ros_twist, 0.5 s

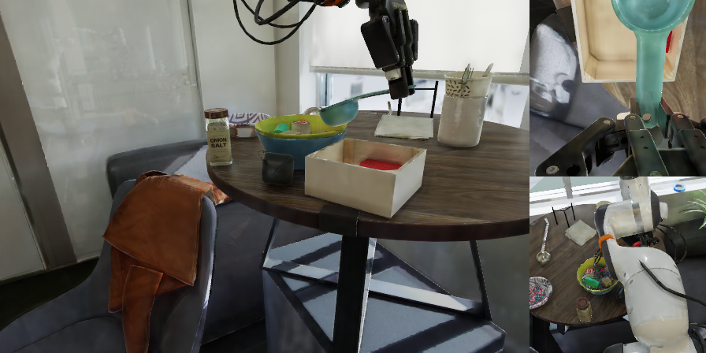R 542 -487 155, -3 -27 -96, 100 -7 -1, 21. Camera 76 -607 215, 74 57 -37, 59 -80 -5

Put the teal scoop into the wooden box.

twist: {linear: {x: -0.057, y: -0.063, z: -0.050}, angular: {x: -0.04, y: 0.00, z: -0.01}}
gripper: {position: 0.000}
